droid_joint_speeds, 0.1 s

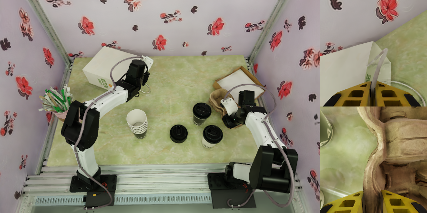R joints -8 72 44 -41 -7 -33, 269 -325 91, 37 6 -93, 41 -90 11, 15. L joints -29 106 77 0 -22 19, 506 101 201, 89 -5 -45, -28 -84 -46, 3. Camera -168 8 965, 51 0 -86, -2 -100 0

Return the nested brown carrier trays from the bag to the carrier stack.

[0.03, 0.05, 0.04, -0.02, 0.03, 0.01, 0.87, 0.00, 0.00, 0.00, 0.00, 0.00, 0.00, 1.00]
